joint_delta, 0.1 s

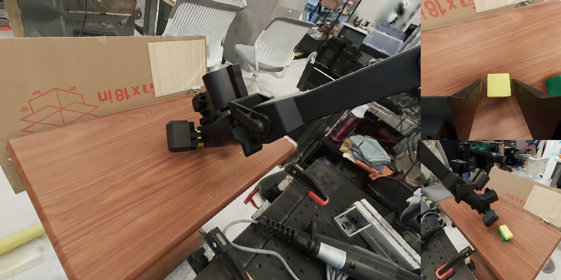R joints 3 141 86 5 15 16, 564 -12 21, 63 -22 -75, -32 -95 1, 45. Camera 313 308 367, 43 -64 -64, -64 -71 28

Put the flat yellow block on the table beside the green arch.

R500446469476499499512
